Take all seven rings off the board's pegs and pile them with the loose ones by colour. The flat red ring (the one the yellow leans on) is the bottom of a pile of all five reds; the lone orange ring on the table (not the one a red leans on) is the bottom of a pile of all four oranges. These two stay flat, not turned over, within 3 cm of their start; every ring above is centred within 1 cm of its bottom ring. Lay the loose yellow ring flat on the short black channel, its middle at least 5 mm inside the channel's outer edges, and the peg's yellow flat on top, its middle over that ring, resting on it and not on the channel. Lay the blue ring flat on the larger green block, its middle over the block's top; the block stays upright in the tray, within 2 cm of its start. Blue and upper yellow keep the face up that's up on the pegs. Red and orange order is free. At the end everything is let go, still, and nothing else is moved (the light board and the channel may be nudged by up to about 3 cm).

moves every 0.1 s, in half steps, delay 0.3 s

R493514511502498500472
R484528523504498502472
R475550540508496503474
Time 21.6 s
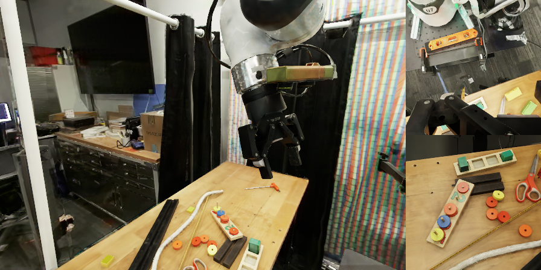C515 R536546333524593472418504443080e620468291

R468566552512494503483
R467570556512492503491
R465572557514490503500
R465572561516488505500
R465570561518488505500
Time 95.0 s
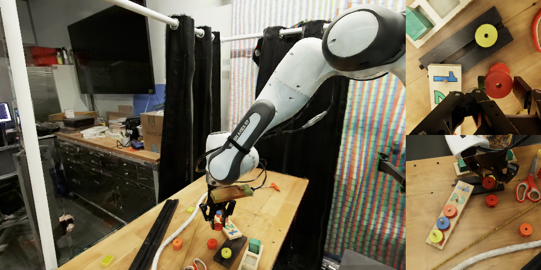C515 R507630401499600493407497463035e577488352

R478560520508502499490
R482554523508502499490
R482546523508502499490
R484542521508502499490
R484538519508502499490
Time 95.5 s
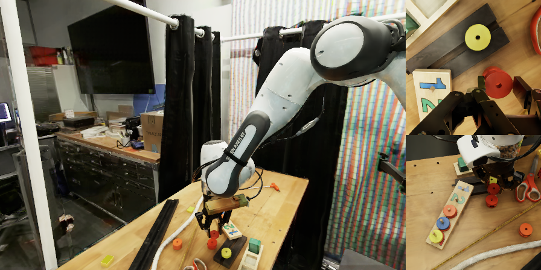C515 R504638400500600496407499464035e572492354

R484538519508502501490
R484532519508500501490
R486530519508500501490
R486530519508500499490
R487526517508500499490
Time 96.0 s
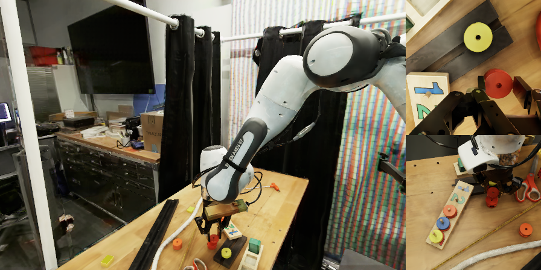C515 R503642400500600496407499464035e570494355

R487524517506502498490
R487520517506502498490
R487518517506502500490
R487518517506502498490
R489518515506502498490
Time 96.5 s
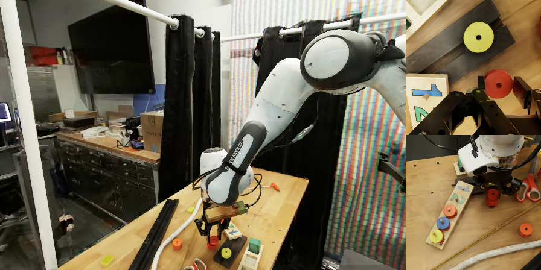C515 R503643400500600496407499464035e569496356

R489518513506500500490
R491514509
R496508506
R500502504
hold
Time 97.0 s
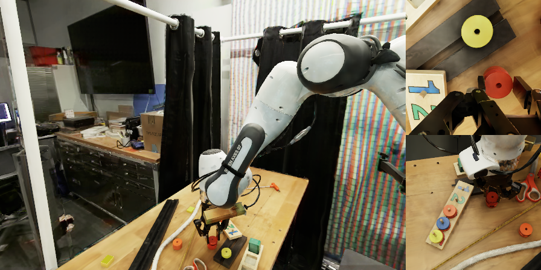C515 R502645402501600499407500464035e568497356

hold
hold
hold
hold
hold
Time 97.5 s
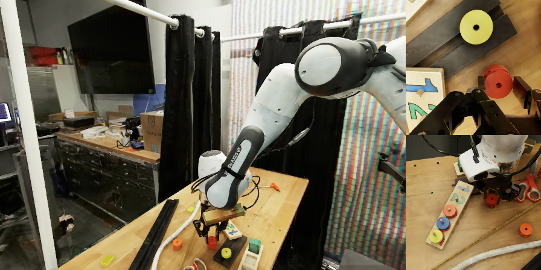C515 R502646403500600499407500464035e567498357

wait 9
R500498498500500500517
R502498498500500498517
R502498498500500498517
R500498498500500500512
hold
hold
hold
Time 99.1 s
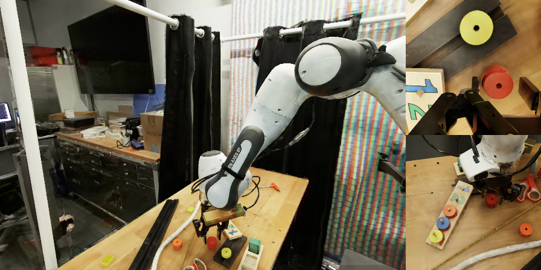C515 R502646402500600499407500464050e567498357

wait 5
R502480500
R502462498
R509430511496500500500
R518404522494500500500
R531412543490500499500
R541430559486500501500
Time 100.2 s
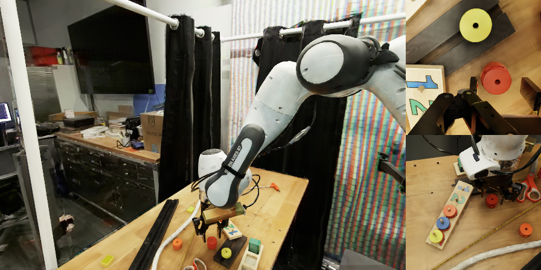C515 R501644403500600500407500464052e568496356

R543456566486498503500
R538480571484498505500
R532496573484498505500
R525502570484498505500
R508508553486498505500
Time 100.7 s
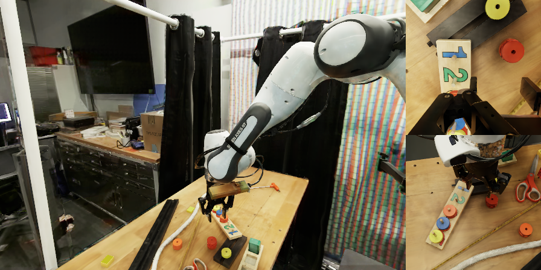C515 R509629415501600498406500465052e576490355

R501514544485496507500
R497516538485496507500
R495516538488498505500
R495514536488498505500
R493512532490498505500
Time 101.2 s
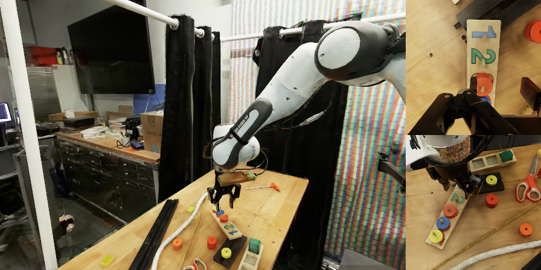C515 R516627424500600494406498465052e580491359

R492512525490498505500
R492512521490498505500
R492512521489498507500
R494514522489498507500
R496514522490498505500
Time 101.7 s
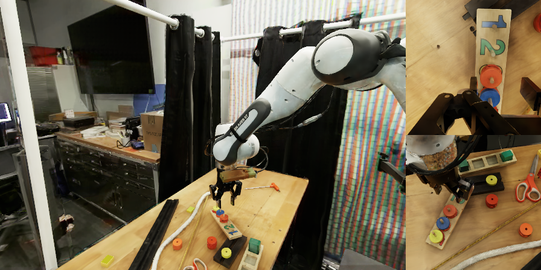C515 R518628430501600492406498465052e581494362

R493514517492498505500
R489512513492498505500
R487512507492498505500
R488512505492498505500
R488512505492498505500
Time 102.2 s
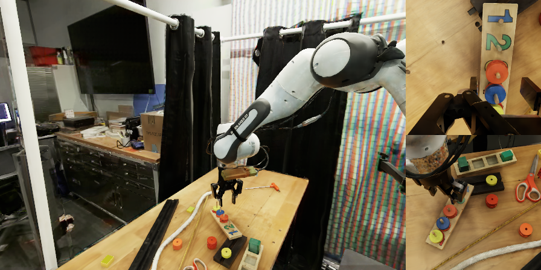C515 R519628432500600491406497465052e581495363

R488512505492498505500
R488510505494498506500
R492508505
R496504504
hold
